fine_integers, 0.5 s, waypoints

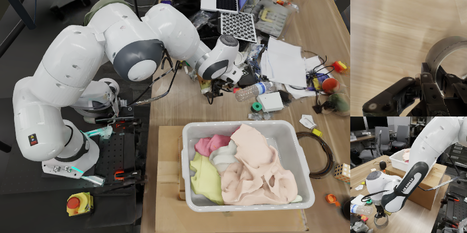R 580 299 87, 3 0 -100, -17 98 0, 9. Camera 357 -295 1008, 3 46 -89, 100 -4 1
57962,29940,8698,-2699,31033,13,867

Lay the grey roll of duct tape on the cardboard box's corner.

45132,21677,23231,-1499,31428,-9,0
